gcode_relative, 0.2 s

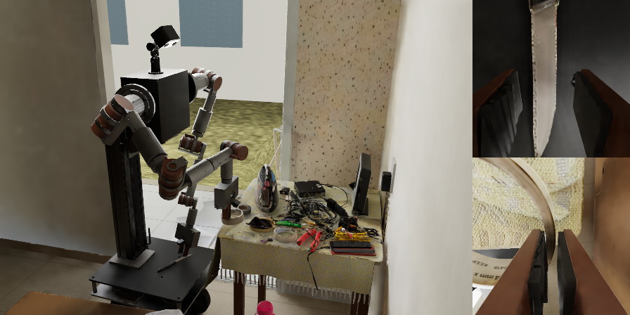R 391 -275 81, -1 -1 -100, -2 -100 1, 7. L -7 93 -399, -15 -31 -94, -91 42 1, 32. Camera 933 -1683 876, -32 88 -34, 94 34 0

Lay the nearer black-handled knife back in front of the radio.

T1 G91 G1 X0.0 Y0.0 Z0.0 A0.0 B0.0 C0.0 S0.0
T2 G91 G1 X-0.1 Y0.2 Z-2.1 A0.0 B0.0 C0.0 S30.2
